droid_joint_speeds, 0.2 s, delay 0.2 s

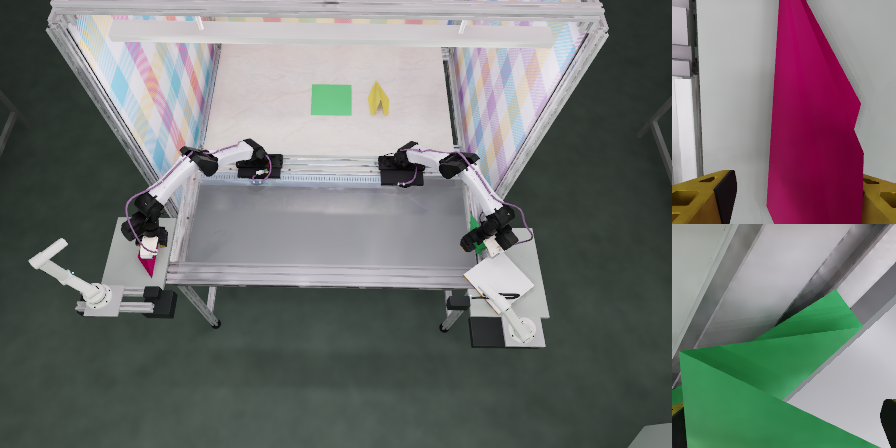R joints -142 145 125 -79 1 1, -356 -581 15, 11 11 -99, -60 80 3, 93. L joints 141 147 138 -65 7 -47, -423 672 65, -15 25 -96, -10 96 27, 55. Camera -1155 -36 1700, 45 0 -89, 2 -100 0

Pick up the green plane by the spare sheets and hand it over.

[-0.04, -0.02, -0.03, 0.03, 0.03, -0.04, 0.00, 0.00, 0.00, 0.00, 0.00, 0.00, 0.00, 0.99]
